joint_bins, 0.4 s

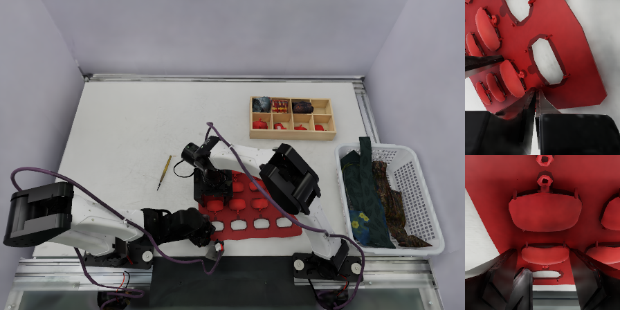R joints 57 126 94 -59 -1 51, 182 40 15, -2 -1 -100, 11 -99 0, 58. L joints -76 72 15 9 -11 53, 124 59 17, 35 -60 -72, -69 36 -63, 0. Camera -184 -25 944, 51 1 -86, 5 -100 1

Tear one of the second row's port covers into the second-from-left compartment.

128 113 135 116 128 127 128 128 130 128 128 128 128 0
